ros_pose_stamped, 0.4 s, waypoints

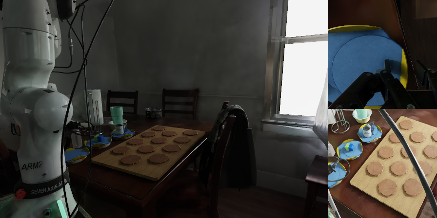R 127 352 36, 0 -2 -100, -100 8 0, 42. Camera -123 -622 437, 69 69 -21, 70 -71 -4
pose: {position: {x: 0.1275, y: 0.3517, z: 0.0362}, orientation: {x: 0.678, y: -0.735, z: 0.009, w: 0.008}}
gripper: {position: 0.0421}

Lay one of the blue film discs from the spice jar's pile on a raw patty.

pose: {position: {x: 0.1277, y: 0.3688, z: 0.0395}, orientation: {x: 0.675, y: -0.738, z: -0.003, w: 0.003}}
